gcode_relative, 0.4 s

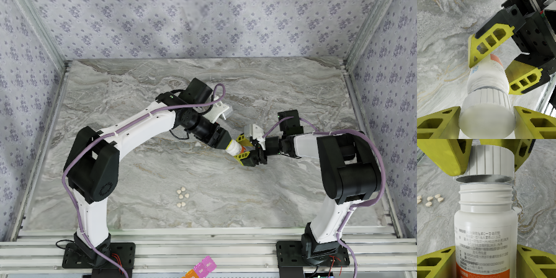R 299 -102 85, 6 94 -35, 100 -7 -1, 42. L 301 -53 137, -6 -64 -77, -66 -56 51, 39. Camera -164 -15 963, 50 0 -87, -1 -100 -1

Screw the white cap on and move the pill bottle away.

T1 G91 G1 X0.0 Y0.0 Z0.0 A0.0 B0.0 C0.0 S0.0
T2 G91 G1 X1.2 Y-3.7 Z-5.4 A0.0 B0.0 C0.0 S0.0
